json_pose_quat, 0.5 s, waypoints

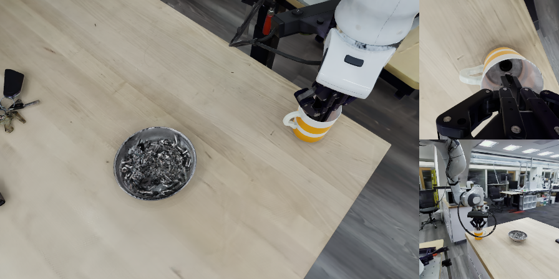R 411 246 64, -1 1 -100, -91 41 2, 10. Camera 759 337 548, -30 -35 -89, -75 66 -1
{"arm": {"position": [0.411, 0.246, 0.064], "rotation": [0.002, 0.545, -0.838, -0.009], "gripper": 0.010}}

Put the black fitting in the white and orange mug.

{"arm": {"position": [0.415, 0.247, 0.060], "rotation": [0.002, 0.536, -0.844, -0.003], "gripper": 0.000}}
